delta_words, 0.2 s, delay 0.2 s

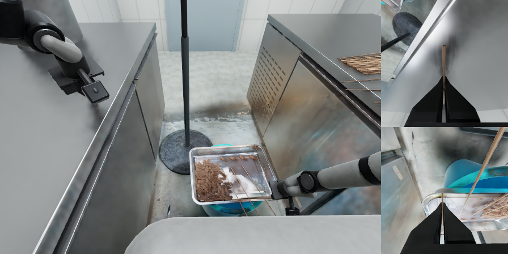R 356 716 312, -4 96 29, -100 -2 -8, 2. L -291 280 399, -20 96 19, -70 0 -71, 1. Base. Camera 1094, 0 71 70, 100 0 0

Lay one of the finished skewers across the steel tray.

R right 0 tipaway 0 open 15 L right 1 down 1 tipaway 0 open 16 B500500500
